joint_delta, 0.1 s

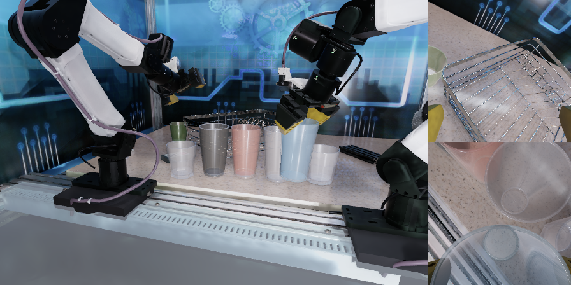R joints 58 57 48 -55 3 6, 132 -110 161, 28 36 -89, 78 -62 0, 80. L joints -8 57 33 2 2 -32, 345 248 216, 90 -17 -39, 5 -87 48, 93. Camera -508 -101 294, 92 28 -27, 29 -96 0

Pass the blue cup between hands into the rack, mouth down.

R479489578415448529459 L511497525485566456500
